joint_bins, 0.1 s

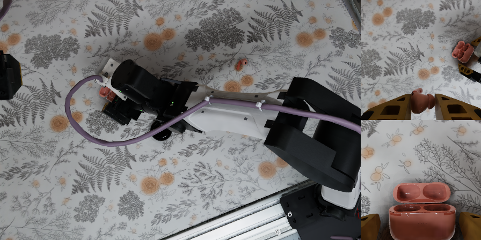R joints 41 118 68 4 2 2, 382 40 24, 53 45 -72, 65 -76 0, 74. L joints -19 107 120 -81 1 3, 395 187 255, 35 -11 -93, -33 -95 -1, 20. Camera 133 -6 762, 18 -8 -98, -36 -93 1

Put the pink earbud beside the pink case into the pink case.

128 128 128 128 128 128 201 128 128 128 128 128 128 39
